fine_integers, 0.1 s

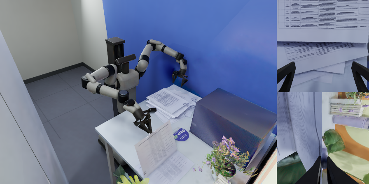R 619 -267 212, 80 4 -59, 59 3 80, 9. L 302 354 125, 2 -42 -91, -100 -4 -1, 86. Base. Camera 1099 -741 933, -64 52 -56, 63 77 0
61900,-26660,21172,16207,17101,8591,853,30184,35381,12496,20207,-19490,4585,8632,0,0,0

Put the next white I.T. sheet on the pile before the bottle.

59434,-26751,19603,16357,17326,8437,0,30166,35387,12474,20204,-19484,4559,8968,-7,0,-6
